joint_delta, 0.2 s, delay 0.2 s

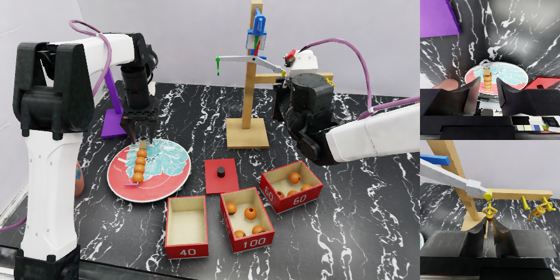R joints 33 108 59 42 22 2, 484 -64 161, 98 18 -11, 18 -98 1, 17. L joints -2 128 112 -73 -4 -15, 402 292 61, 0 5 -100, 23 -97 -5, 41. Camera -106 12 552, 72 13 -68, 16 -99 -2

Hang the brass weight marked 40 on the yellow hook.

R500500500500500500483 L503510464546489499501
